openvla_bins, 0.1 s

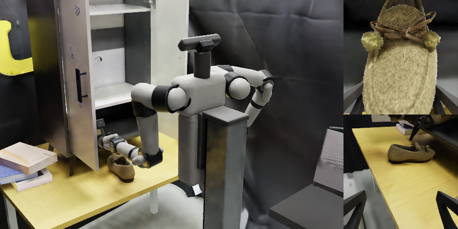R 100 130 1966, -95 29 -7, -19 -42 89, 89. L -375 124 2009, -52 -7 85, 84 -20 50, 76. Base. Camera 968, 0 -94 -34

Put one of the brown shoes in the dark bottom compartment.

132 130 136 125 132 138 255 120 124 136 128 125 127 102 128 128 128
